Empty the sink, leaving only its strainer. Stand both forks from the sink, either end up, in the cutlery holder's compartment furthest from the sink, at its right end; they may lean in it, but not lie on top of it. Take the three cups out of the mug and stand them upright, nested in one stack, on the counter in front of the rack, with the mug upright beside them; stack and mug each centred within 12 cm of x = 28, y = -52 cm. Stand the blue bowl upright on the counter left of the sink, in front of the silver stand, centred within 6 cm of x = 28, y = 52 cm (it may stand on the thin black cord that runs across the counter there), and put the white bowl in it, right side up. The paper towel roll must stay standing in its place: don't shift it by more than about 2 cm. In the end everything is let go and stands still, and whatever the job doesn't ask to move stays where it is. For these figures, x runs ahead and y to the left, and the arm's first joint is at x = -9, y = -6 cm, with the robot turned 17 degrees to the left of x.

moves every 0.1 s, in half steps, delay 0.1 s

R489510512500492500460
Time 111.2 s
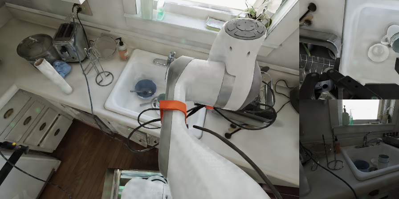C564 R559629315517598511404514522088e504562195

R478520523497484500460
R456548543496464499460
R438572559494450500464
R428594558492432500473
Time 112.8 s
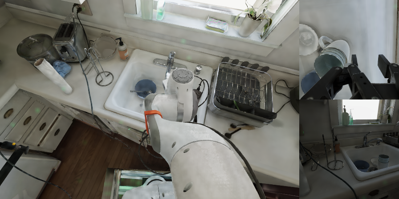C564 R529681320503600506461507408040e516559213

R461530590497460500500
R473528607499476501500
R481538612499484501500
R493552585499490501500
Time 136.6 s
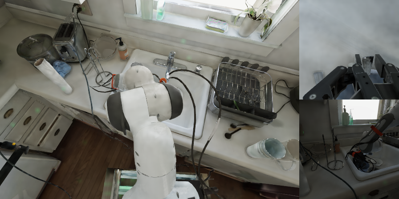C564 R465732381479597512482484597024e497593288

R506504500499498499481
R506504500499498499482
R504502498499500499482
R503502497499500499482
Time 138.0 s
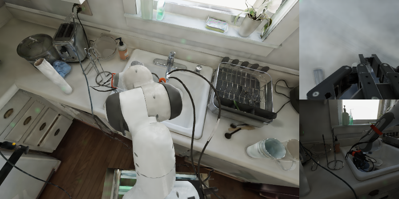C564 R465729382479597511480485597018e496591286

R565328429
R594336396503506500490
R613346376
R627354373506520506490
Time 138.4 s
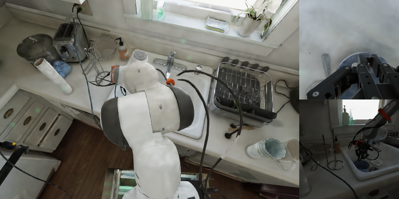C564 R473708377480597512482485597018e500578274

R631358374509534511490
R634362382512544514490
R635364385514548514490
R633366389516552515490
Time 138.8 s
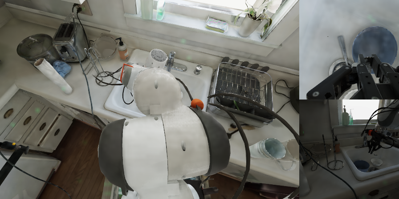C564 R493689365478596518499481598018e506565253

R633366392516554515490
R631366395515556517490
R629366397515558517490
R626368399515560517490
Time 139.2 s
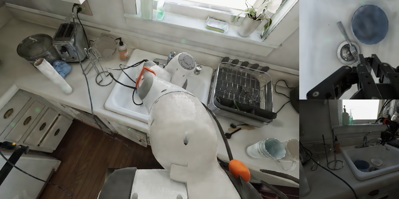C564 R514671353477593530525476594018e510559230

R626372402516560515490
R631378406516560515490
R637382409514560514490
R644392413514560514490
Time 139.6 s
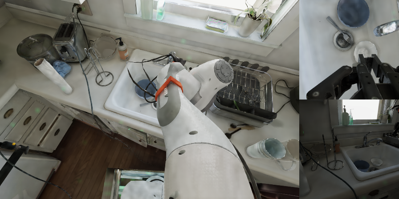C564 R534653342479588543552474581018e508559209

R651398417513560512490
R657408426517560514490
R662414431520560514490
R670418441524560515490
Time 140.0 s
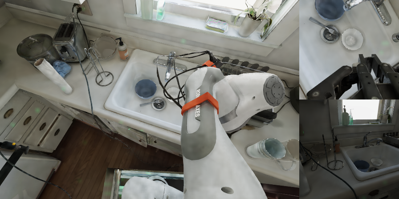C564 R557638331485582555575473561018e504562197

R673422449527562515490
R677426459530562515490
R685432466530564515490
R689438470530564515490
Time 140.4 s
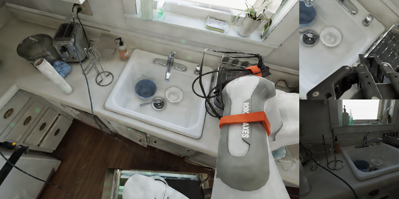C564 R582627323496573568590474534018e503563194

R696444471530564515490
R700446473527564515490
R703446473527564515490
R705448477527564515490
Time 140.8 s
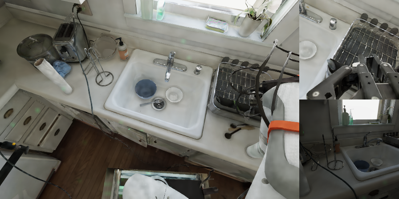C564 R609619317511562578598479502018e508562198

R706448484527564515490
R690464507529562513490
R675480526530562512490
R635496538524552507490
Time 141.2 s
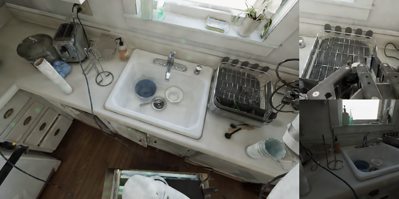C564 R636613314530550581595490471018e515560208

R606508537517542502490
R568506524508528500490
R545500507503518497490
R531494494501512496490
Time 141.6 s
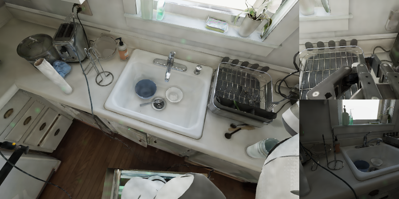C564 R648614320541544580589498455018e521559220

R521490487501510496490
R517490485501508496490
R512492487500508494490
R508494491498506496490
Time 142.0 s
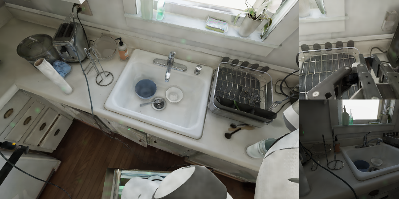C564 R651614320544543579588498452018e522559222

R503498494
hold
hold
hold
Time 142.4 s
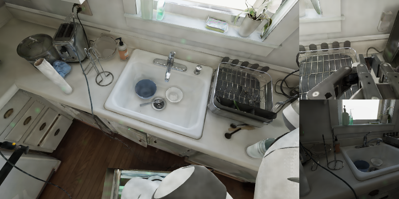C564 R652613319546543577587496450018e522559222

hold
R497500500
R496500502
R497500500
R497500500
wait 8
R490510493
R481520488
R484542485
R490558482
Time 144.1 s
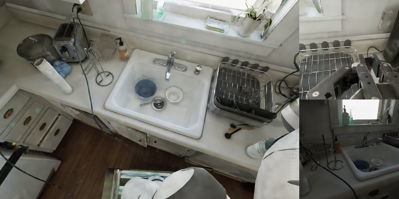C564 R650615318546543577587496451018e522559221

R497572480
R502578480
R508582486
R511584491
